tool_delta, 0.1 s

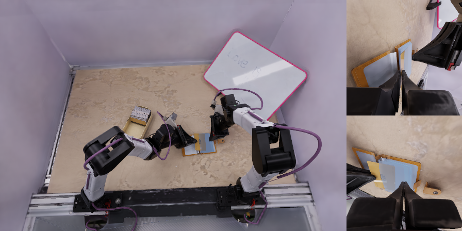R 167 909 357, -39 92 7, 92 38 9, 0. L 83 908 345, 79 44 43, 48 -88 1, 4. Camera 938, -1 88 47, 100 2 0

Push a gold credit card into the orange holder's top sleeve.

R498501501499499498500 L496499503501499498498
